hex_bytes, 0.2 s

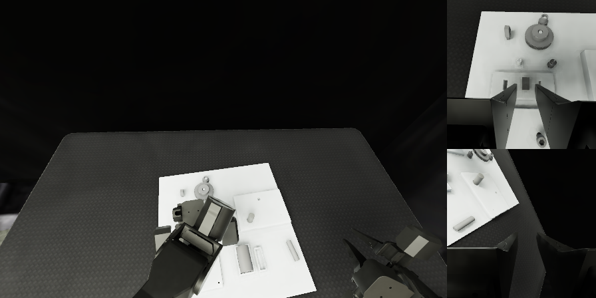R 275 423 107, -21 46 86, 42 -76 50, 25. L -52 543 164, -10 84 54, 98 1 17, 24. Camera 602, 2 79 62, 100 -3 0

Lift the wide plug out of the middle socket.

800800800800800800B3D7F580380180D800802B31
